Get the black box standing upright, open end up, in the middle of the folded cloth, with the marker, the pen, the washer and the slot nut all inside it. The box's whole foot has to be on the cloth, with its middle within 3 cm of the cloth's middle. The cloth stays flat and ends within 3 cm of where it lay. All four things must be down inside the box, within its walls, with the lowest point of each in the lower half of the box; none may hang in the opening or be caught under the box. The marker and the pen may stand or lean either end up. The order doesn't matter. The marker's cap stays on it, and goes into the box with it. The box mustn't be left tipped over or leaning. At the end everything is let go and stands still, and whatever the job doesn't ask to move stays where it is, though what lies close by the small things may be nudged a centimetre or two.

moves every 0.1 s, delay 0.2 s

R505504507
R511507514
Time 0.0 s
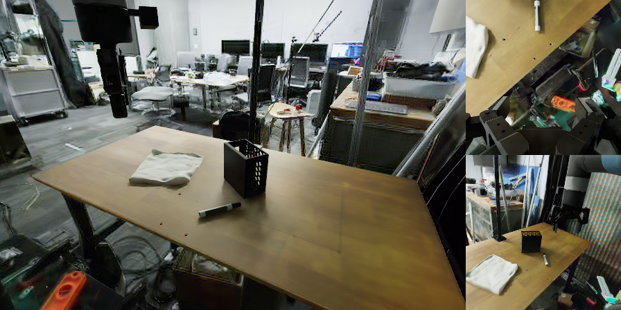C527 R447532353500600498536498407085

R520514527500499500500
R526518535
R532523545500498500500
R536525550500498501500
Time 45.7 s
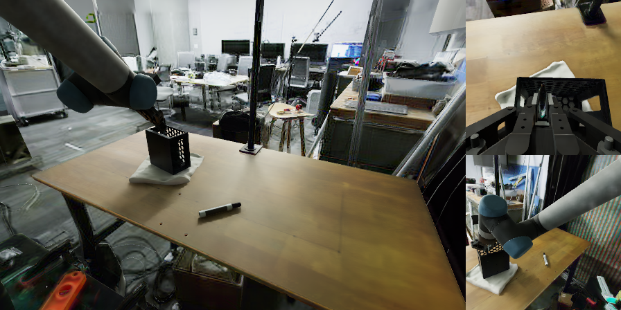C527 R436571439533585542579500438010

R500505499
R500501499500500500514
R500501499500500500509
R500500500500500500509
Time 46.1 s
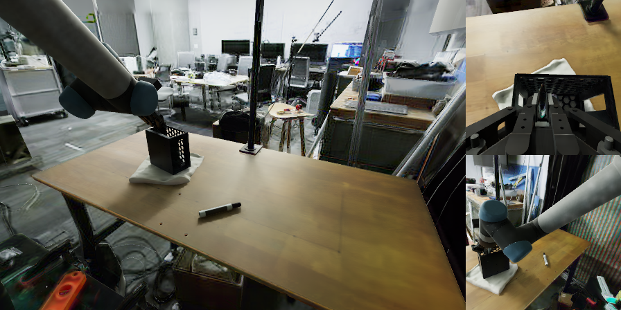C527 R436574439533585542579500438010

hold
hold
hold
hold
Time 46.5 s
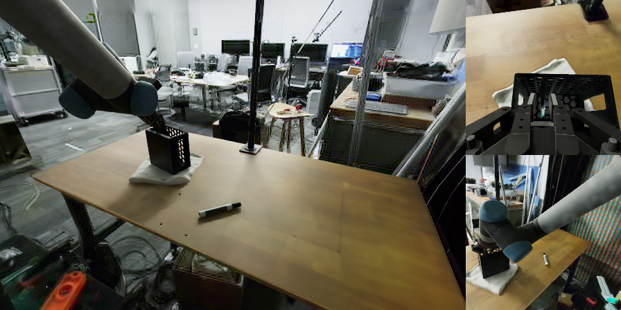C527 R436574439533585542579500438019

R498492498
R497483496
R498467488501501500514
R500458482501502499514
R513465464503506497512
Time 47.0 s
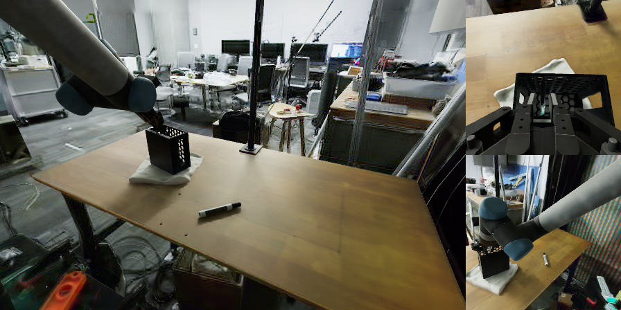C527 R435569437533585541579500438021

R526480450503509496500
R535498440505512494500
R535505440505513494500
R534515440506514493500
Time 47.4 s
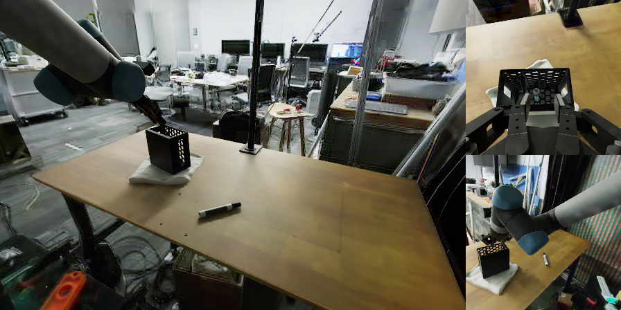C527 R442560421540582541573499432033

R533519440506515493500
R532525441506516492500
R531526441506517492500
R530528446505515493500
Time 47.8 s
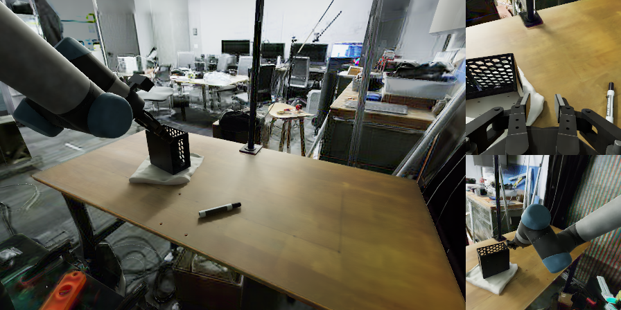C527 R453567399555574538559498419033

R529527450505513494500
R528527459504509495500
R526527464503508496500
R525528470501505498500
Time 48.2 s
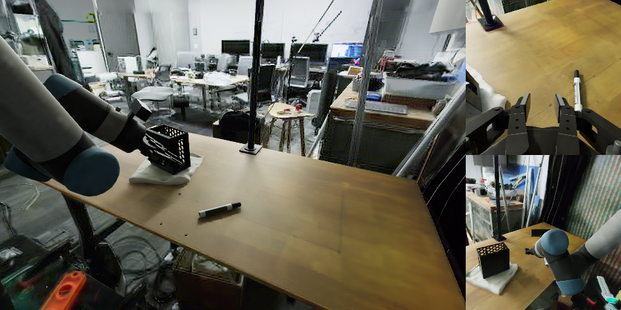C527 R463577381566567533545500411033

R525530472501505498500
R521525478501503499500
R517520483
R510509491
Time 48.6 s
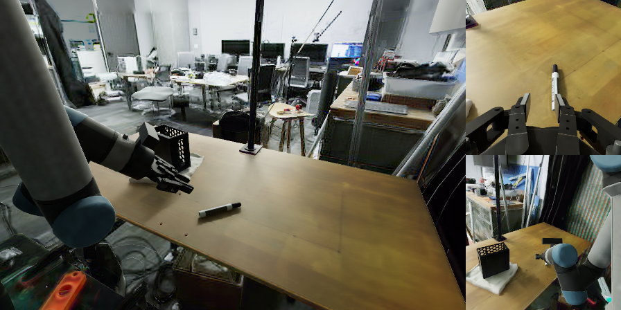C527 R471588371570564531540500408033

R505504496
hold
hold
hold
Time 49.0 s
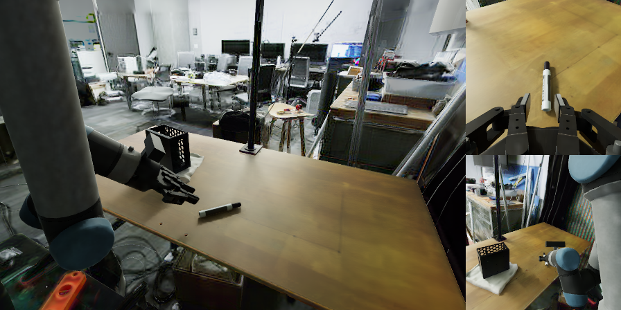C527 R473590369570565530540500408033

hold
R505506500500501499500
R509513502
R514521503500502500500
R515524504
R515524503500502500500
R513522503
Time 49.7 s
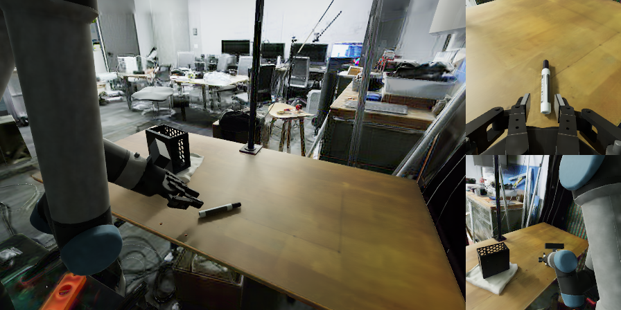C527 R477596370571564529538500408033

R509517501
R505513500
R502507500
R502503500
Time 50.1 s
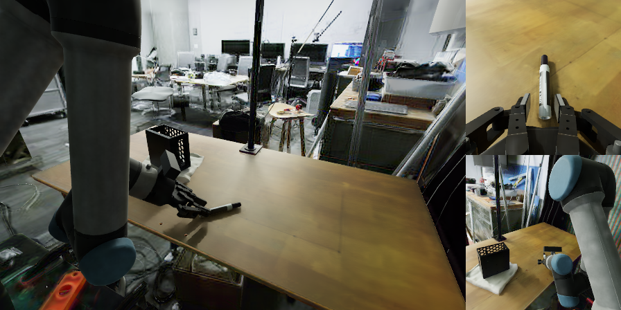C527 R480603371571564529537500407033

hold
hold
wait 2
R500500500500501500467
R500500500500501500467
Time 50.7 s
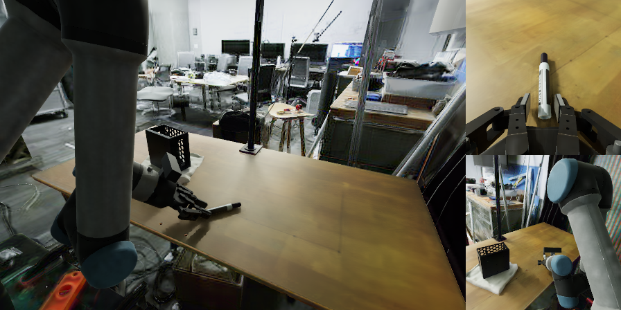C527 R480603371571564529537500407033

R500500500500501500470
R500500500500500500484
R500500500500500500484
R500500500500500500484
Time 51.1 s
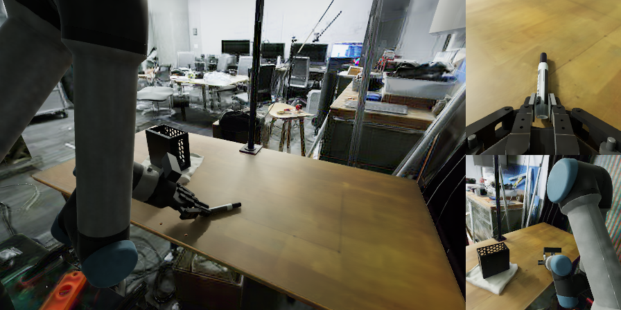C527 R481604371572564528536500407016

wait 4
R497491499
R494481498
R487468496
R482461495500499501490
R479456501497498504490
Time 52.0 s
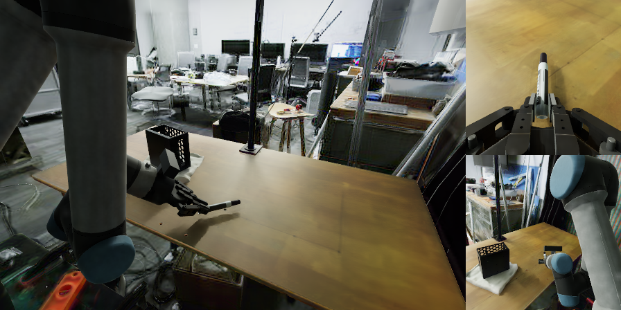C527 R479598370571564528536500407016

R480455507495496507490
R483457519491495512490
R487467518492495511490
R488465526490494514490
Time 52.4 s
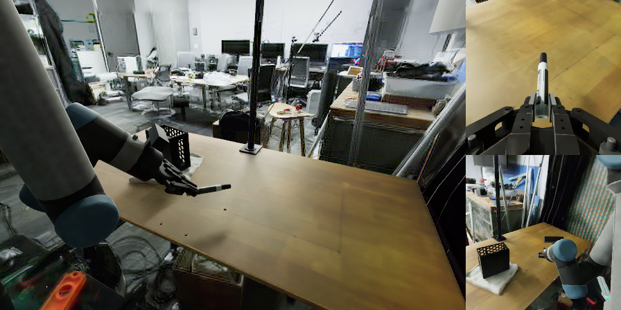C527 R472583371565572526540497408016

R489473518493495510490
R487463527490493514490
R491476518493495510490
R487462529489493516490
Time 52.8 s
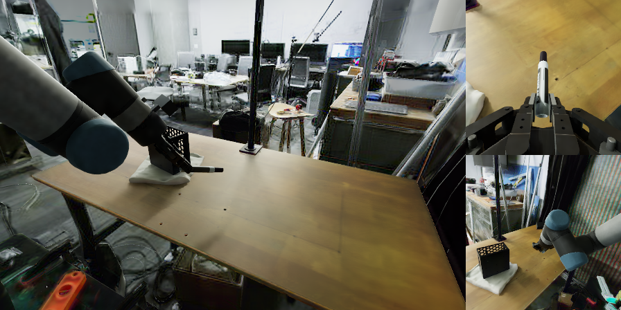C527 R468573378551584520546493411016

R484458532486491519490
R480442543482489525490
R479447544482489525490
R478452546482489525490
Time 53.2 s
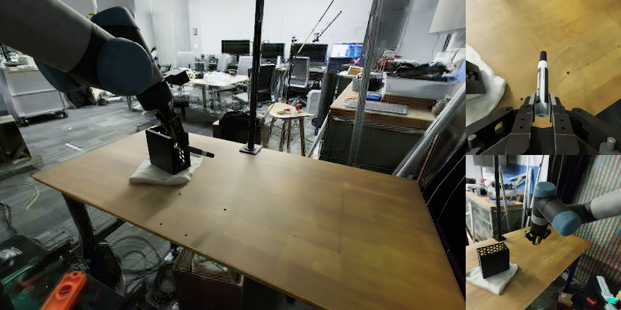C527 R463557390527596508557490419016

R477463547484489523490
R478471547485490521490
R478484547486492518490
R478491548487492517490
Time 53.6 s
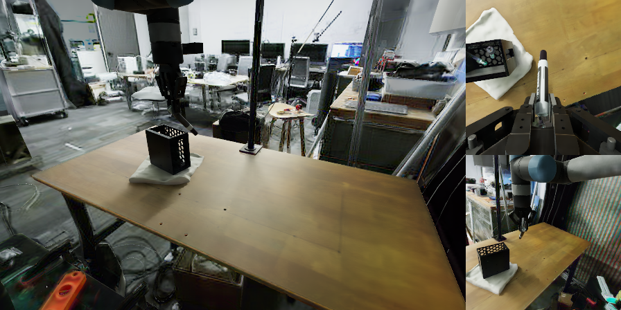C527 R456542407497599488569493428016

R477499547489493516490
R478501547489493515490
R482502538491495512490
R486502529493496509490
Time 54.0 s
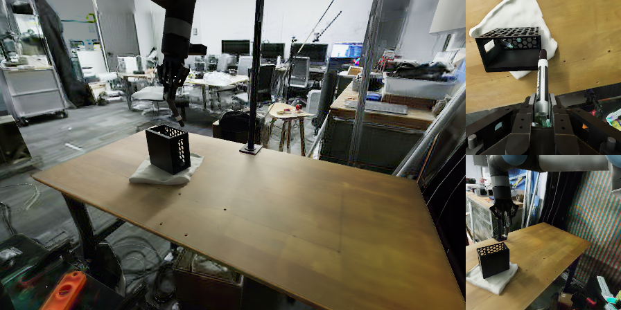C527 R448540424479593471576498435016

R492502514497498504490
R495502506
R498501501
R498500501
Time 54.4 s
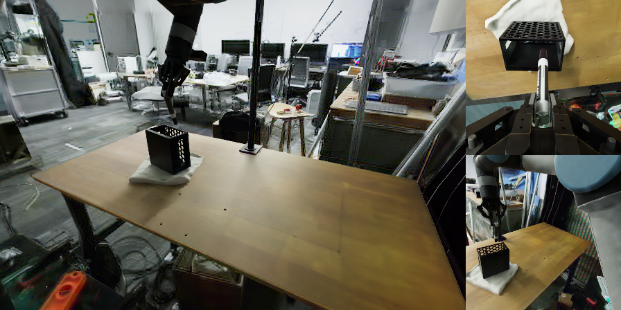C527 R445540431473590465578499438016

R498500501
R497500501
R498500501
hold
hold
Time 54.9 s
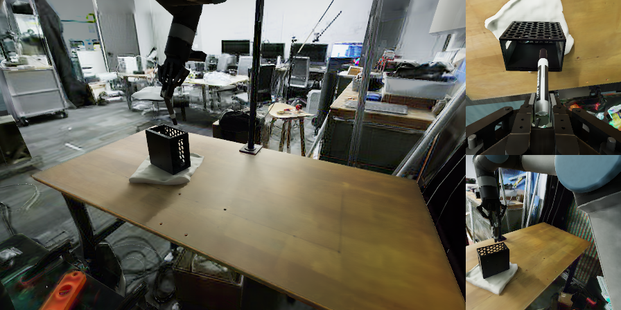C527 R445540431473590465579499438016

hold
R498508498
R497516497
R497529497
R499536499
R499542499
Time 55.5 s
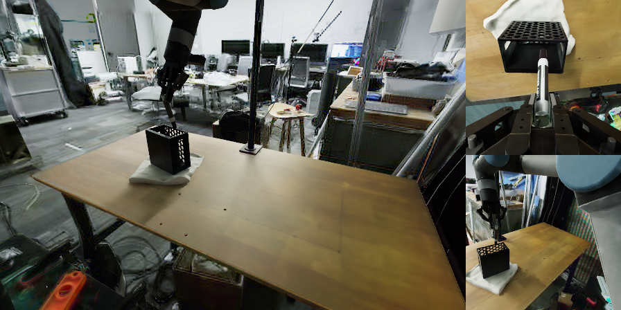C527 R444546430473590465579499438016

R500544499
R500544499
R500543500
R500534500
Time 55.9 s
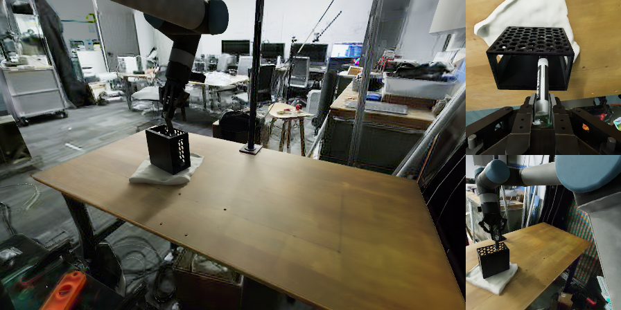C527 R444561430474590465579499438016

R500526500
R500518499
R500517499
R500511499
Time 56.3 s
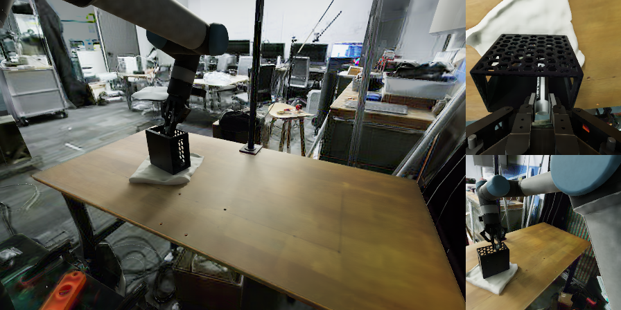C527 R444571430474590465579499438016

R500506500
R500502500500500501514
R500502500500500501509
R500502499500500500509
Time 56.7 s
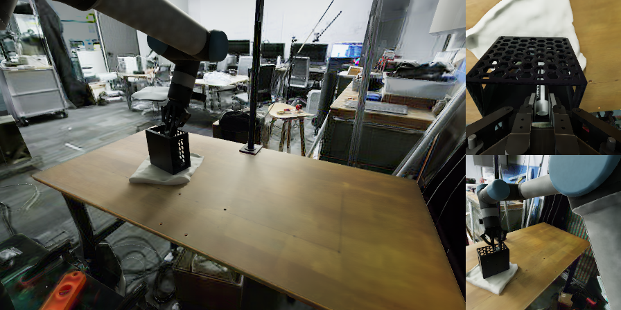C527 R444574430473590465579500438016

R501502499
R501502499
hold
hold
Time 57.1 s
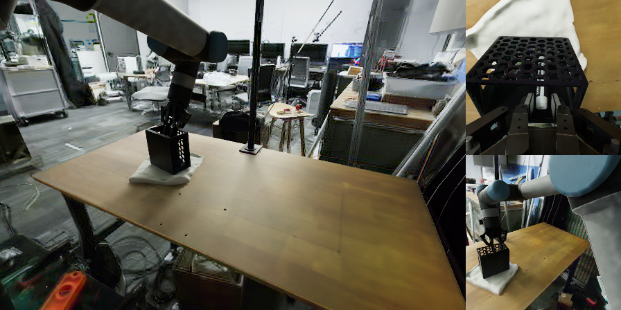C527 R444574430473590465579500438025

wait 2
R502491502
R503481503
R502465503503501498540
R499456502505501496540
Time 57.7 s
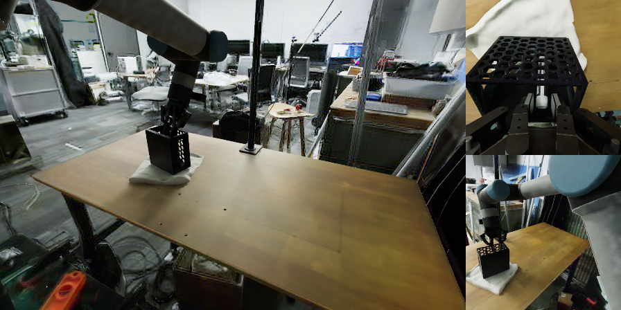C527 R444572431473590465579500439025

R489456494512500491540
R479464487517500486540
R473471482521500484531
R473475483521500484519
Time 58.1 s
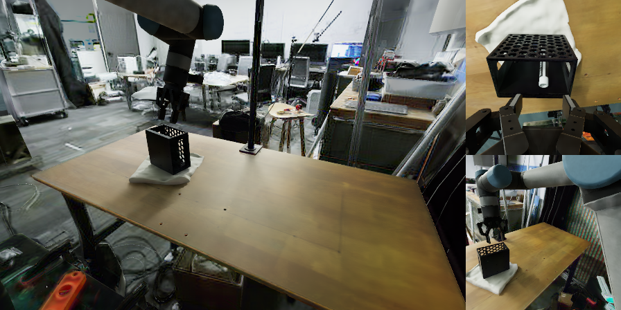C527 R441558429482596477579500438066

R478482486516499488506
R483486489511500491500
R492492495505500496500
R496496498502500498500
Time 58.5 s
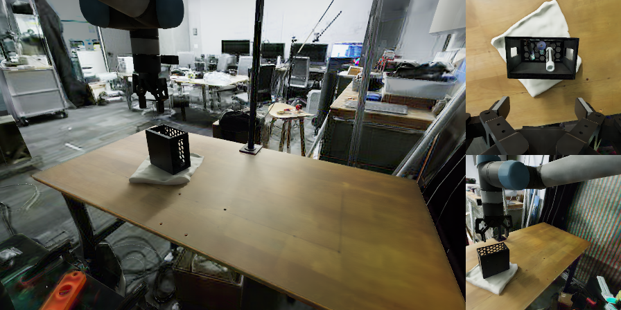C527 R433551424498600498579500438085

R498499500
R498499500
R498499500
R499498500
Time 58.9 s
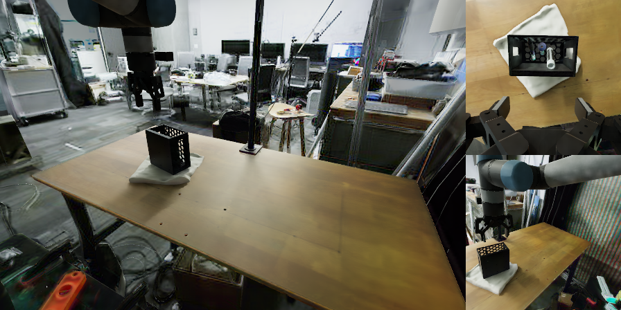C527 R433551423500600499578500438085

hold
hold
hold
hold
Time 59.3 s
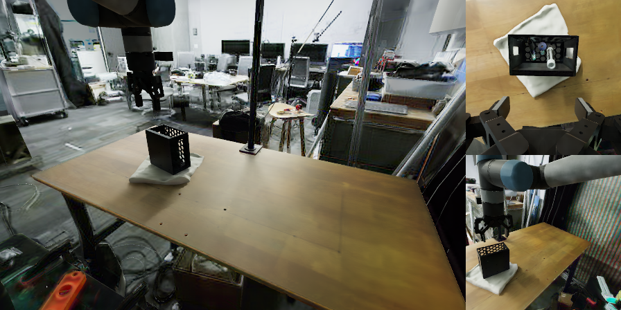C527 R432551423500600500578500438085

hold
hold
hold
hold
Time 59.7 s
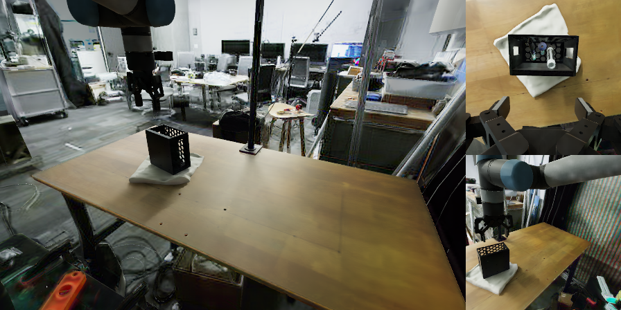C527 R432550423500600500579500438085

hold
hold
hold
hold
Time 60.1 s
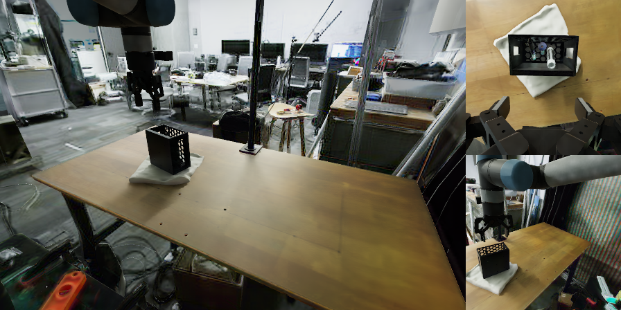C527 R432550423500600500579500438085

done
